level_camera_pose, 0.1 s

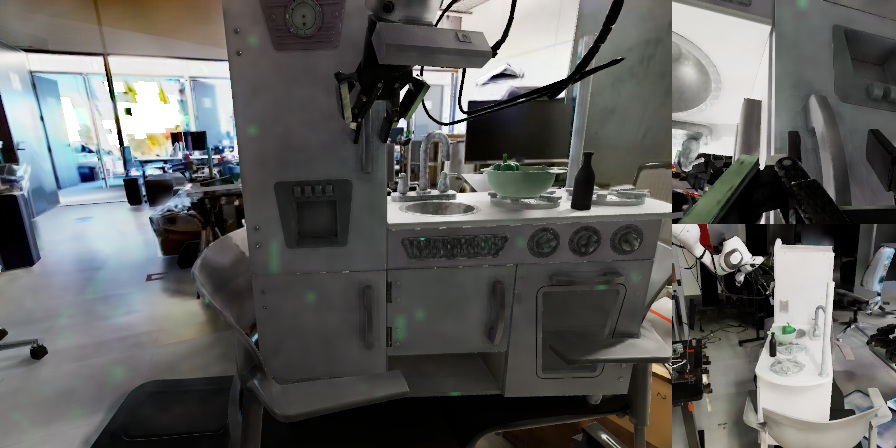R 54 -8 541, -18 83 52, -95 -1 -32, 47. Camera 145, -1 24 97, 100 4 0
R514498385482583552405499468047

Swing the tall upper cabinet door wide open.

R514498386483583553405500468007
